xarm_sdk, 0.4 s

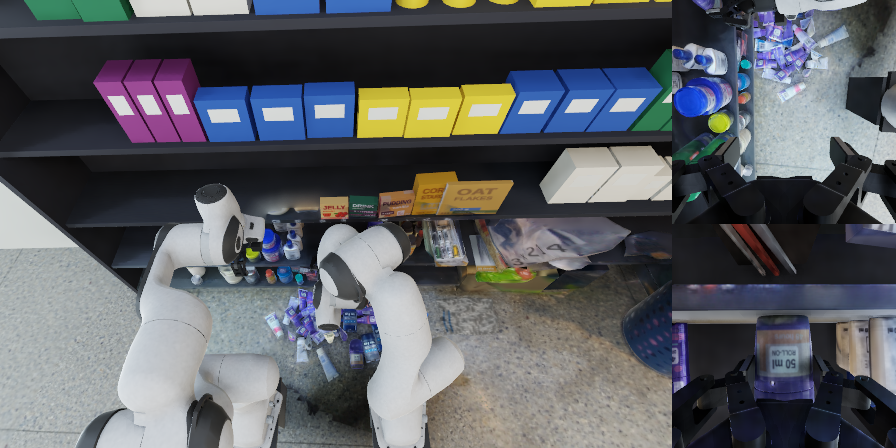R 511 -7 51, 98 2 -21, -1 100 2, 52. L 334 231 319, 2 -2 -100, -100 -3 -2, 85. Camera -165 -40 1250, 56 0 -83, -1 -100 0
right.set_servo_cartesian([510.9, -6.8, 50.8, 175.8, 77.9, 176.6])
right.set_gripper_position(515)
left.set_servo_cartesian([334.2, 231.1, 319.2, -178.7, -1.0, -88.3])
left.set_gripper_position(850)

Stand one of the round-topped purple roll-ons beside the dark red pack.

right.set_servo_cartesian([511.7, -5.0, 50.9, 173.4, 78.0, 174.5])
right.set_gripper_position(172)
